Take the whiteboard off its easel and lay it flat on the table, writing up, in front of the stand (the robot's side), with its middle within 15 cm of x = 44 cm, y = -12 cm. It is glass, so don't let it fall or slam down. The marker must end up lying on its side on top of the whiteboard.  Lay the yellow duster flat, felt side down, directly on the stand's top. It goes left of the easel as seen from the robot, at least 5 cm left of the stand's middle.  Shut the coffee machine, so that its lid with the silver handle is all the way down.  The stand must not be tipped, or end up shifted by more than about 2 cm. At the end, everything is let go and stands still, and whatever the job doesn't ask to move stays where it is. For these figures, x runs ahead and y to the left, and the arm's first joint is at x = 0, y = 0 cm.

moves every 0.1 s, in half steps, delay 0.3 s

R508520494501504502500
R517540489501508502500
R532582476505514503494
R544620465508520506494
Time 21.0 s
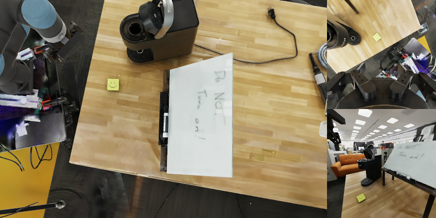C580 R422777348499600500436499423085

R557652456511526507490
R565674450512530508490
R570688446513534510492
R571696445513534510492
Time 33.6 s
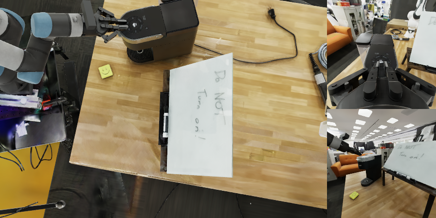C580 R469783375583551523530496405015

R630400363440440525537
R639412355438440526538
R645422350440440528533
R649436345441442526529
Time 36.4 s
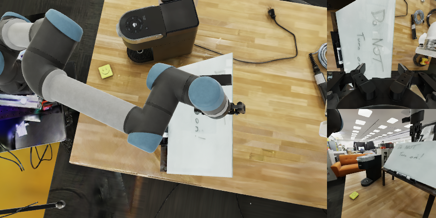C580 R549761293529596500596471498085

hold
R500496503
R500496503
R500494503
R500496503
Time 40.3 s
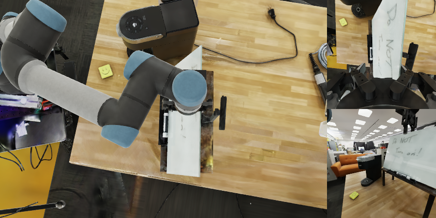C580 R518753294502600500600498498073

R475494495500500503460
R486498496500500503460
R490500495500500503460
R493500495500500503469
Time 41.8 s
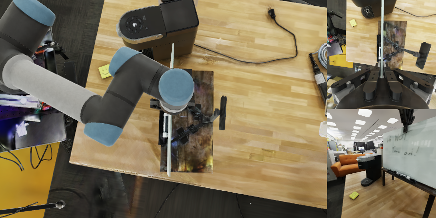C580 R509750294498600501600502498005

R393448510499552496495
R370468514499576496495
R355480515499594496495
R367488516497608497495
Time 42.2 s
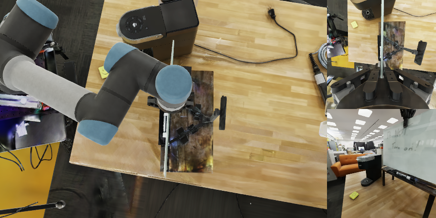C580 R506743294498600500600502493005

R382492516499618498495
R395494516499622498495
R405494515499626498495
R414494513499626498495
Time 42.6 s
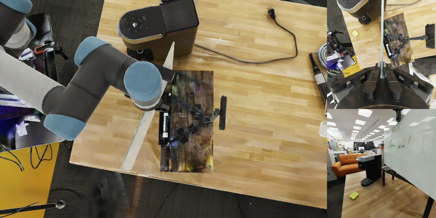C580 R491741295499600501591501458005

R418494512499628498495
R430494510499628498495
R441494508499628498495
R457496508499628498495
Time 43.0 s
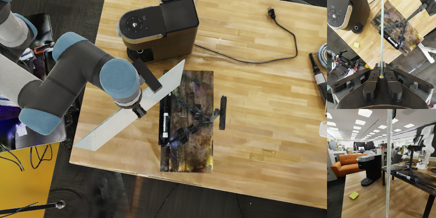C580 R479741296499600501558501418005

R470496507499626498495
R477498507499626498495
R484498506499626498495
R487498506499626498495
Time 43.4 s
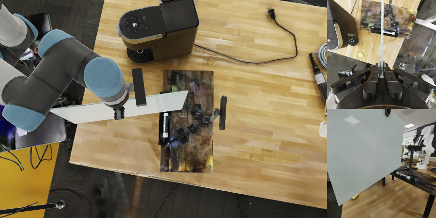C580 R472741296499600501508501400005

R488498505499628498495
R490506506499628498495
R490512506499628496495
R491552505502622493495
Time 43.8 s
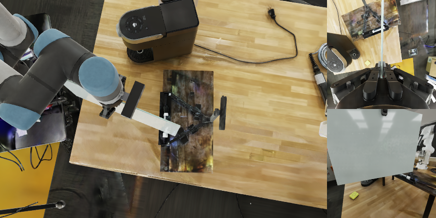C580 R469741297499600501457500410005

R494588505504616489495
R497628505505598485495
R500656506506584482495
R502672506505564478495
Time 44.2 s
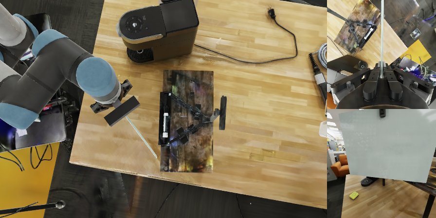C580 R468744297500600501417500444005

R505680506505548475495
R508682506505530472495
R510682505505518469495
R511678507505510469495
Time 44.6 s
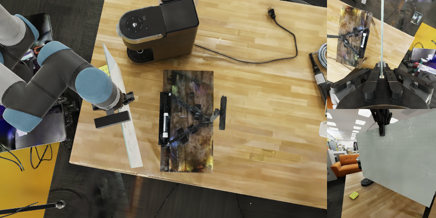C580 R468761297507600502403507478005

R511672507504504471495
R510642505502502475495
R508616506502500477495
R507578505501500486495
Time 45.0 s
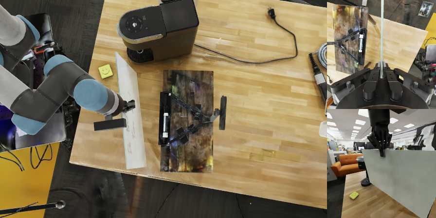C580 R469784297518598503402518488005

R504546505501500489495
R503524503500500494495
R503510503
R503504503
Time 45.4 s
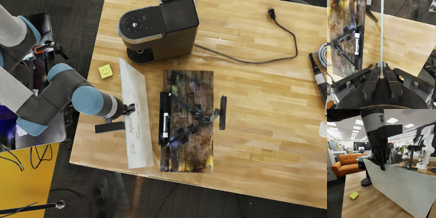C580 R470800297527596503405527489005

R503502503
R503500503
hold
hold
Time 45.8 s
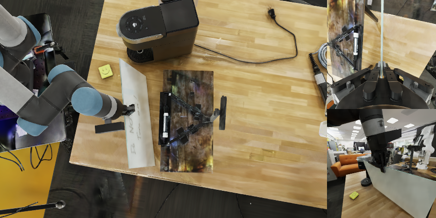C580 R470801297528596503405528489005

hold
hold
hold
R486508499502500493495
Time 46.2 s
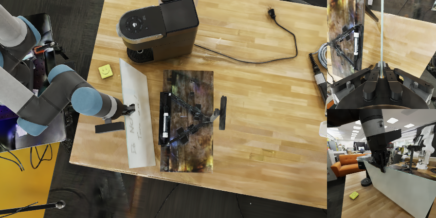C580 R470801298529596504405529489005

R471516496501500486495
R452528493502500477495
R437536491502500472495
R424542488504500465495
R416548488503500461495
R406556488505500454495
R397564488504500449495
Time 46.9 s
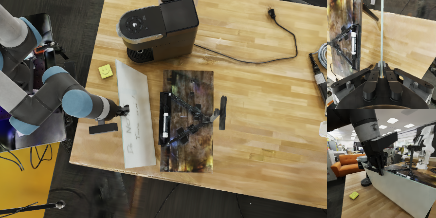C580 R466805297536593505407536489005

R393576489506500445495
R390586488506500442495
R392596490506500439495
R394600490506502439495
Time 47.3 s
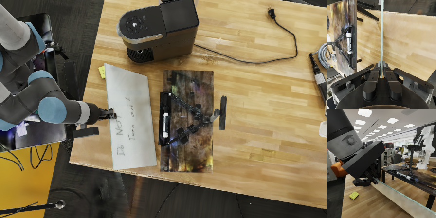C580 R455811296552585507416553490005

R401604492505502451514
R407606493503502461512
R421610494502502477528
R431618496501502492528
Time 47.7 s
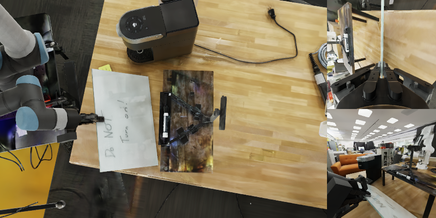C580 R442823294571570510431572491005

R445620497500502503530
R457620499499502508527
R466614500501500510516
R472608501501500510513
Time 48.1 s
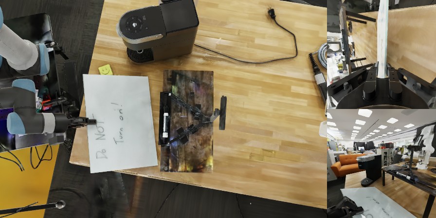C580 R432837293579561509440579492030

R476596502501500510500
R480586504501500510500
R484574503501500507500
R487564503501500507500
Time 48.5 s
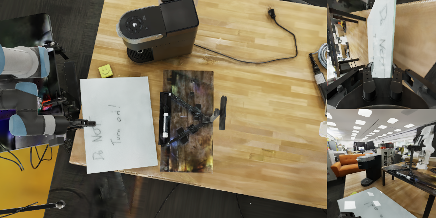C580 R428849292577563509437577492045

R485554505501500507500
R483546501501500507500
R482534500500500516500
R482526500498500525500
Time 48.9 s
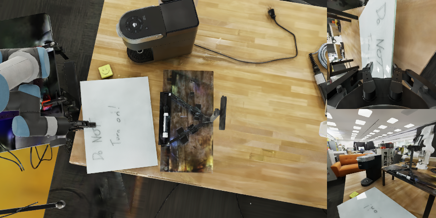C580 R426858292575566509435575491046

R482520500497500539500
R484516500494500552500
R480514498492502559500
R479512497493502563500
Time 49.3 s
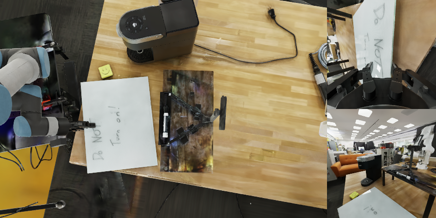C580 R424863292570571508429570491046

R476504497493502556500
R473496496495502549500
R479494497494500534500
R483494499497500521500
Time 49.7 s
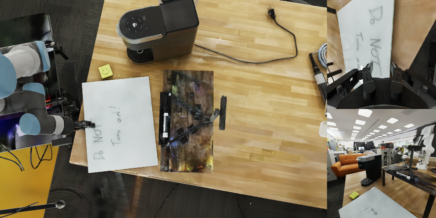C580 R422864292553584507416554490046

R489498499499500511500
R493500501501500507500
R496502501
R496502501
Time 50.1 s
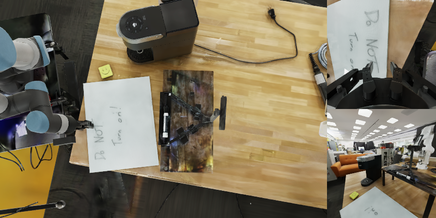C580 R420864292539592504409540489046

hold
hold
hold
hold
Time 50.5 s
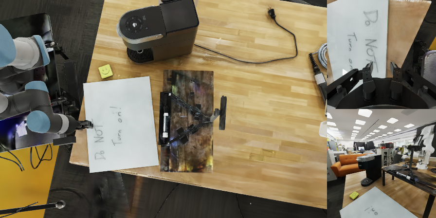C580 R420864292537593505408538489046

hold
hold
R498478504498498504500
R498456510497494508500
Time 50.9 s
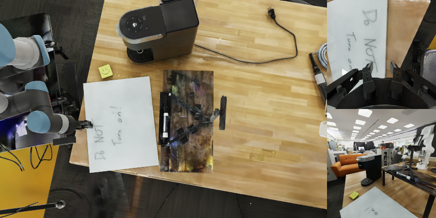C580 R419864292537593505408537489046

R509434548494486521513
R522418584492480531513
R538424628490474537524
R550432660490472540523
R556458683490476537514
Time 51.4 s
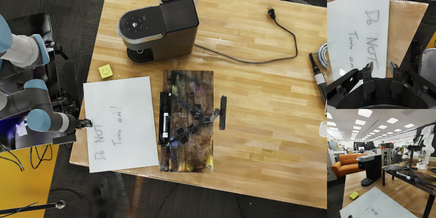C580 R419860294533594505407534486046

R559480696490478532513
R560500703492482528505
R560514706493484522500
R557522703494486521500
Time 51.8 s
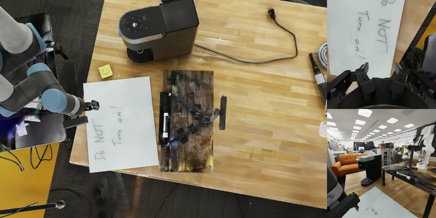C580 R425852311517598504405518475069

R555526697496488520500
R545524667496490517500
R536520635496492514500
R522514591498494510500
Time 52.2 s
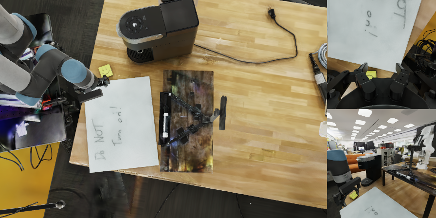C580 R433853338506600502406506467074

R514510556498496507500
R506506532
R503506516
R501504507
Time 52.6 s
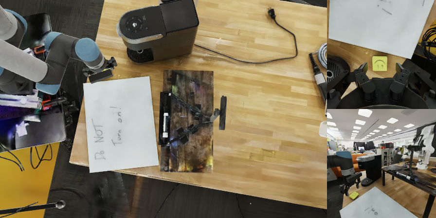C580 R438855353501600500407501464074

R500504503
hold
hold
hold
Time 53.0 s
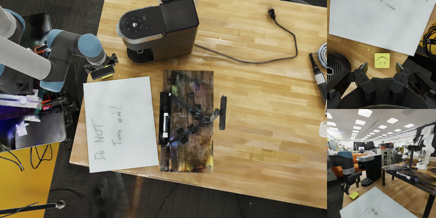C580 R438855355500600500407500464074

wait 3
R500516500
R499532498
R499554498
R497570500
R497568500
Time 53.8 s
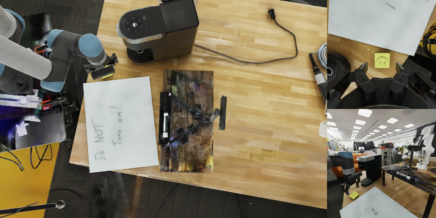C580 R438856355499600500407500464074

R497560500
R497544500
R496528501
R496516501500500500460
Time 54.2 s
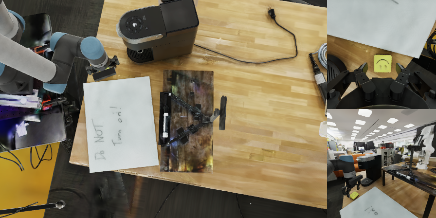C580 R438864355500600500407500464074

R496510501500500500460
R496506501500500500460
R497504500
R497502500500500500460
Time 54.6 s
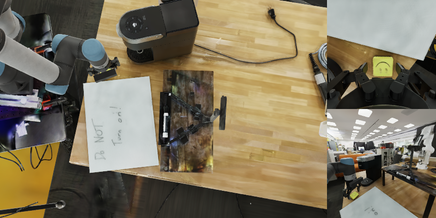C580 R438867355500600500407500464074

R497502500500500500460
R497500500500500500460
R497500500500500500460
hold
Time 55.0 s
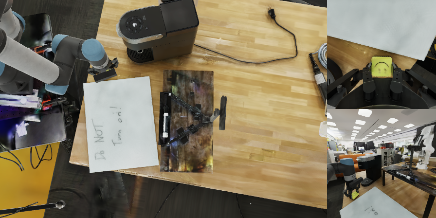C580 R438867355500600500407500464045

hold
R497476500
R497454500
R513412494500504500490
R532376488500510500490
R566346478500518500490
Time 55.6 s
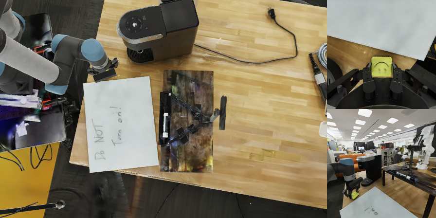C580 R438867355500600500407500464045

R592328469500524500490
R612318462500530500490
R625312459499532498490
R636314456499534498490
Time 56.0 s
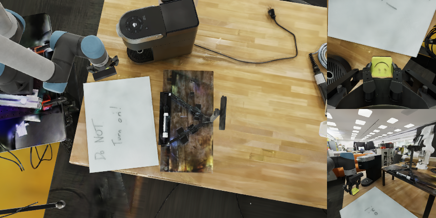C580 R442853353499600500405499468045

R643316455499534498490
R657332450499532498490
R670348447500530497490
R686380444502526499490
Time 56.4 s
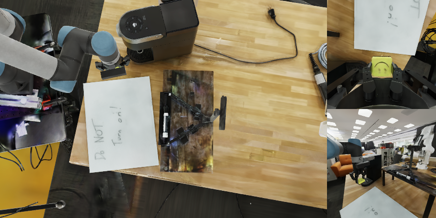C580 R455834349499600500402499479045

R699406444502522499490
R709438443500518500490
R716460445500516500490
R714478446500514500490
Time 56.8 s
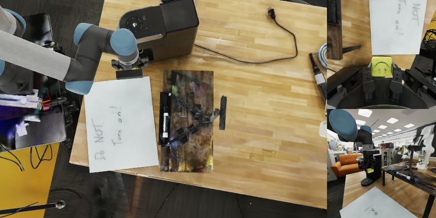C580 R478815342500600500400500493045

R710488447500512500490
R667514458500508500490
R624536470500506500490
R577544482
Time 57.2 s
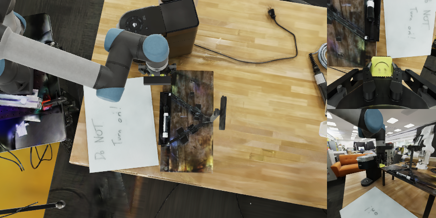C580 R504811335500600500400500499045

R543546492
R523532496499502498523
R513520500499500498523
R507508502499500498523
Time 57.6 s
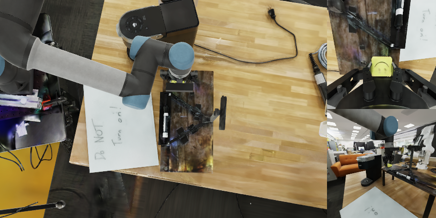C580 R517815332499600500400499502045

R504504502500500500523
R501500502500500500519
hold
hold
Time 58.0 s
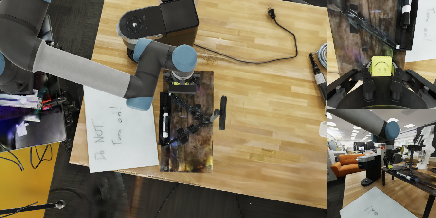C580 R519818331500600500400500502057

hold
R501478502
R500458500
R492432478500500503500
R485410455501500504500
R471418414501500507488
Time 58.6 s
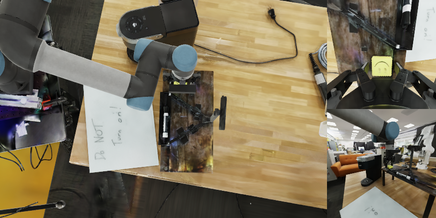C580 R519818332499600500400499502068

R460436382501500510488
R451458356500500513479
R445476340499500514479
R442488334499500514480
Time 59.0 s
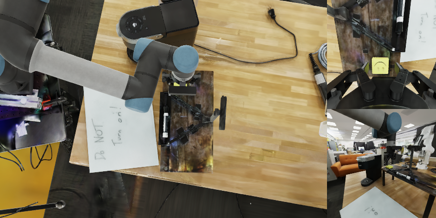C580 R517809326497600500400497502068

R442494334499500514481
R452498357500500513486
R460500382501500510487
R473500418501502507500
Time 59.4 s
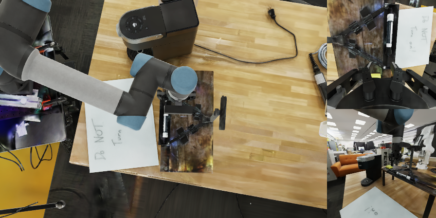C580 R511807309491600500400491502048

R483500449
R491500471
R494500484
R497500490
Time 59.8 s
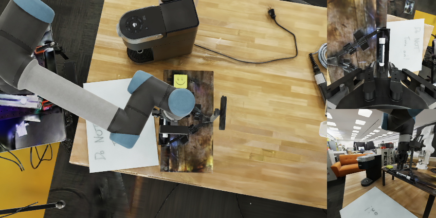C580 R506807294486599501401486502034

R498500494
hold
hold
hold
